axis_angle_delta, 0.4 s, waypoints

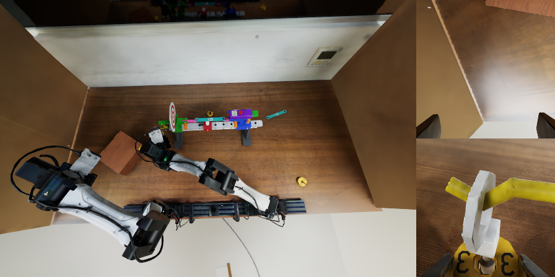R 376 285 80, 86 25 -45, 27 -96 -3, 40. L 140 496 292, 26 47 -84, -35 -77 -54, 62. Camera 40 22 909, 35 0 -94, -3 -100 -1

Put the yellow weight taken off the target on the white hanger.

right position: 0.6 0.1 0.0; rotation: -0.92 0.14 0.36 0.2; gripper: 2.8
left position: 0.0 0.0 0.0; rotation: -0.78 0.37 0.50 0.1; gripper: 6.3
